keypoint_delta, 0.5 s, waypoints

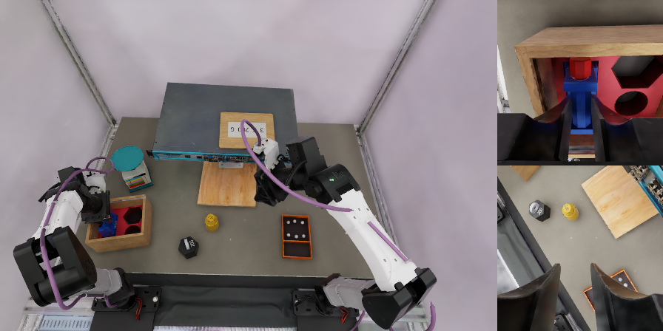R 52 669 374, -69 65 32, 55 17 82, 38. L -459 884 380, -3 95 31, 99 -2 16, 22. Camera 964, 2 82 57, 100 -3 0

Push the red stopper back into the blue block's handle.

R500500500497499496502500503 L501513497476498502520497509
